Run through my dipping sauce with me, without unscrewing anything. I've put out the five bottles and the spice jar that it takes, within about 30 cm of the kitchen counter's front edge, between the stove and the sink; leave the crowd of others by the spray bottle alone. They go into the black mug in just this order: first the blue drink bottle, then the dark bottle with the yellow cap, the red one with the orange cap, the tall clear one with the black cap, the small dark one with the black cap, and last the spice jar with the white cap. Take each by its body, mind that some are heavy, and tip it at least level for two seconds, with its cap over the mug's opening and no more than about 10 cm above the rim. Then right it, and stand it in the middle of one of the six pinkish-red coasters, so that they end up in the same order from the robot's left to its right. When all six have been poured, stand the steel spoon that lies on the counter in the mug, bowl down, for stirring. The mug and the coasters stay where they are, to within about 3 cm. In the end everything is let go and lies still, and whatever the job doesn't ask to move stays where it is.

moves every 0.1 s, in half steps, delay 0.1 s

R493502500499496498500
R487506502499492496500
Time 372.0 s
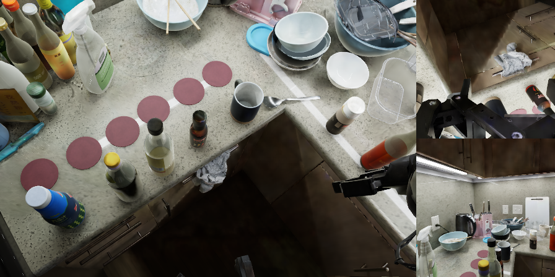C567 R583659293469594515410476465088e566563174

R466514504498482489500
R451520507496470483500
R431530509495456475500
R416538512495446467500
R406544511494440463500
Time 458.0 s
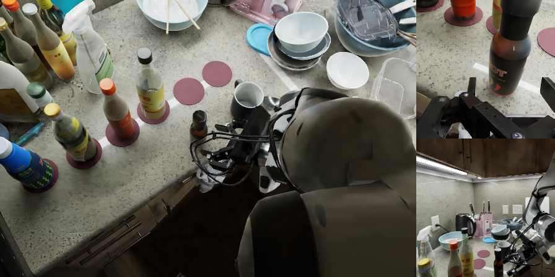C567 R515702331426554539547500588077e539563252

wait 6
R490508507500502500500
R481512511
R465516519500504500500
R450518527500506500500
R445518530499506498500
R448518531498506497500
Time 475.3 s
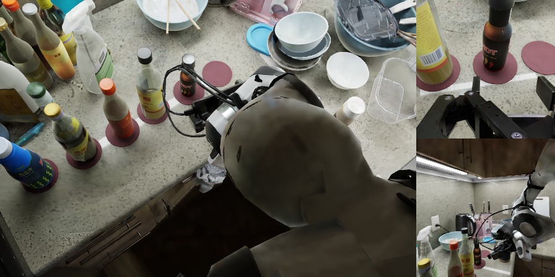C567 R514693353465559573590500544069e533561246

R553498396500498517511
R577504421502498518508
R598510438504498517500
R617510459506500515500
R625510470503504515500
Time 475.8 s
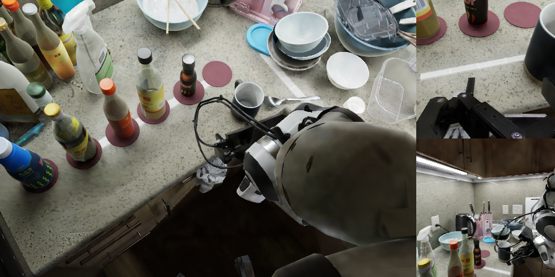C567 R533699337466561571591503541079e542558242

R631510479502506513500
R631512486501506512500
R633512489500506510500
R634512491497506509500
R638508496495506506500
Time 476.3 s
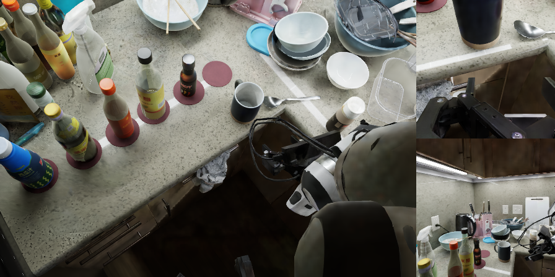C567 R565703331471561574594503534079e549559247

R640502503493506505500e508526550
R637496516492504503500e504528553
R630494523491504501500
R609492539491502501500
R591492552491500501500
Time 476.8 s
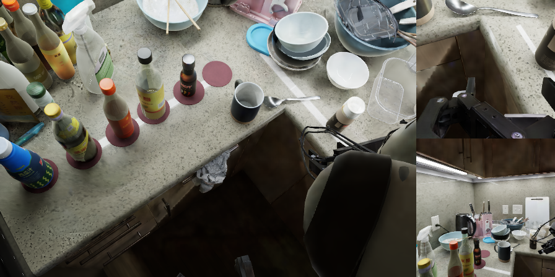C567 R596704330480566573596500526079e551563254

R564492565492496503500
R544492572492494503500
R521496563495494506500
R504498553496494508500
R489500537497494509500
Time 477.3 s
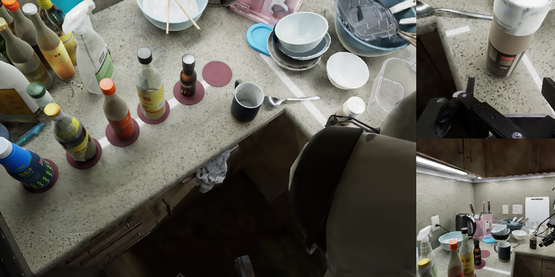C567 R612702338485570570597496525079e551568262

R479500526498494511500
R473498521499494513500
R471496518501494512500
R468494517502494513500
R468492517502494513500
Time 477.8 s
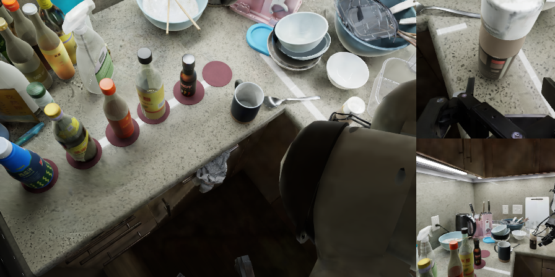C567 R614703340486571569597495525079e550570265

R474494515501496512500
R484494509500498507500
R491494504
R496494501
R497494499
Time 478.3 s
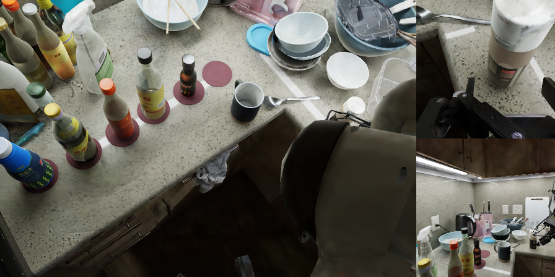C567 R611703342481570568596500527079e550570265

R497494499
R497494499
R497496499
R499496498
hold
hold
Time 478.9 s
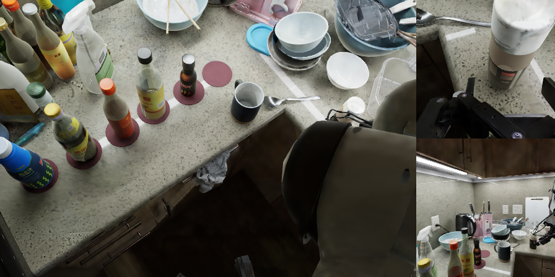C567 R610702342480570569596500527079e550570265

R499502496
R499502496
R498502497
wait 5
R500502510501498497500
R496506522501496497500
R492506537501492497500
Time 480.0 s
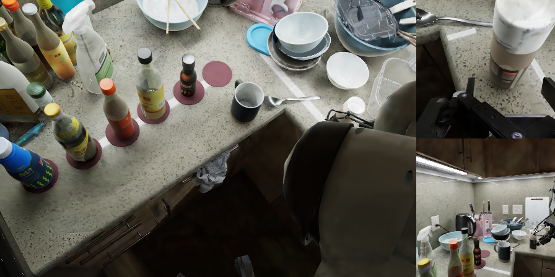C567 R610702342480570569596501527079e550570265

R490508553501490497500
R495510557499490498500
R498514554499492498500
R502520542496494498500
R504522534494496499500
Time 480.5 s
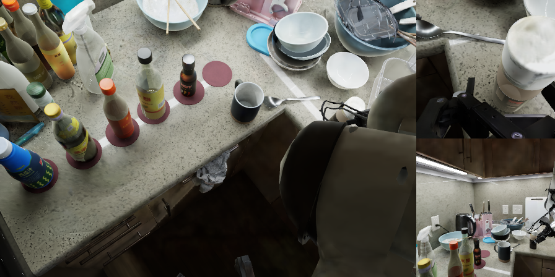C567 R606701350477568569595499532079e550571266

R504522524496498501460
R506522520496498501460
R507520514496500501460
R508520512496500501460
R507520510496500501460
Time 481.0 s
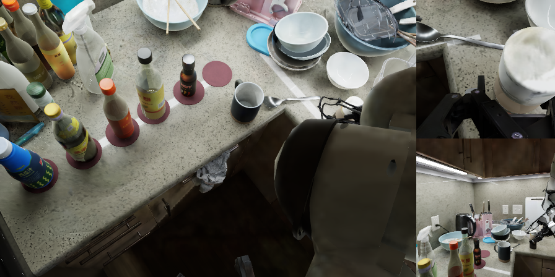C567 R606701353476569569594499534054e549572267

R506520508496500501460
R506508505496498501460
R507496503496498501460
R503476501496496501460
R498456501498494501490
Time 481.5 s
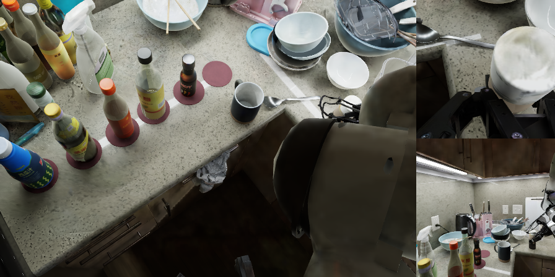C567 R606701353476570568594500534042e549572267

R495440503
R490426507504494502490
R487430506
R486438505e512462450
R489456502e509470460
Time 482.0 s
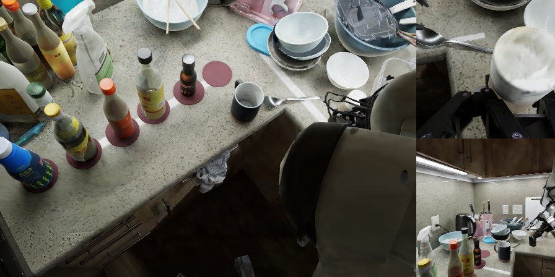C567 R606695354473571565592500538042e550570264

R490468500
R491478497
R491484497
R491484494
R491484494
R491486497
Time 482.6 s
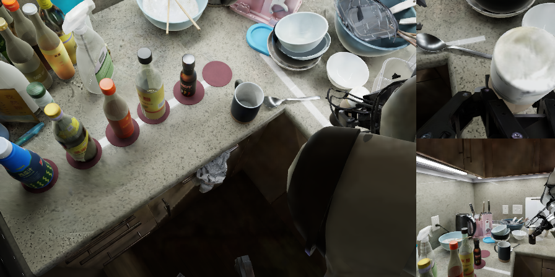C567 R606692354472570566592500539042e551568262

R491488497
R493492497
R499496498
hold
R504502499
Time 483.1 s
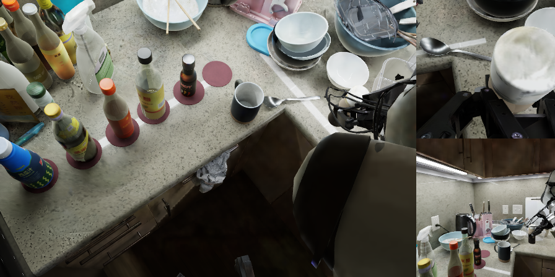C567 R605690354472569567592500538042e551566259

R503502501
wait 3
R503504501
R503504501
R503504501
R493502500497498502490
R486498500495498506490
R462490497487498516490
